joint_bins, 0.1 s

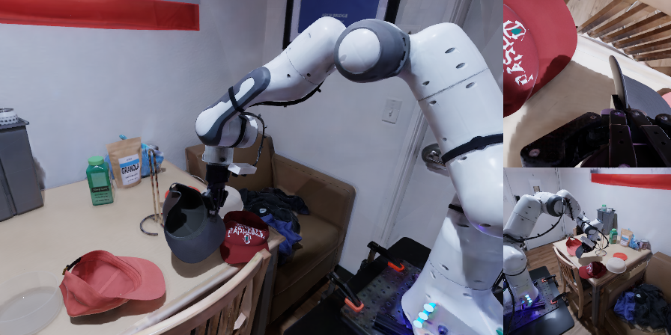R joints 13 40 2 -99 22 124 -28, 565 223 164, -29 26 -92, -40 84 36, 1. Camera -54 625 691, 68 -59 -43, -63 -77 7

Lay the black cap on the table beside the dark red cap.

126 136 129 136 128 120 127 0
